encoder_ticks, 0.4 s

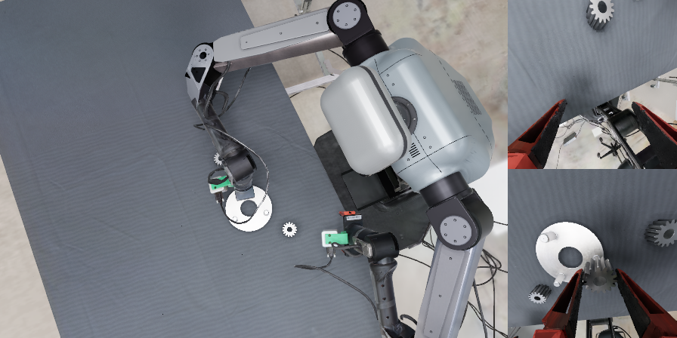R joints 21 157 -62 -21 -92 108, 346 -85 72, 0 0 -100, -22 -98 0, 42. L joints 4 131 -18 54 88 -85, 146 148 75, 7 -35 -93, -34 -89 31, 90. Camera 449 189 1406, -11 -22 -97, -91 42 1
2289,3830,1340,1806,1001,3272,42,2097,3536,1840,2662,3044,1079,90

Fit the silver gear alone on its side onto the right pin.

2273,3835,1339,1792,996,3270,0,2097,3536,1840,2662,3044,1079,90
